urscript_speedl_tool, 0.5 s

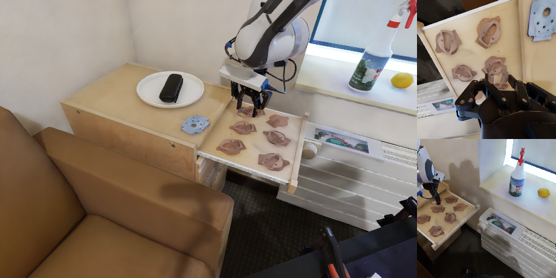R 156 462 652, 0 100 1, -76 0 65, 62. Camera 492, 3 68 73, 100 -5 0

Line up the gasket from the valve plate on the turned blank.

speedl(in_tool([-0.202, -0.132, 0.050, -0.01, -0.01, 0.50]), a=5)
rq_move(127)
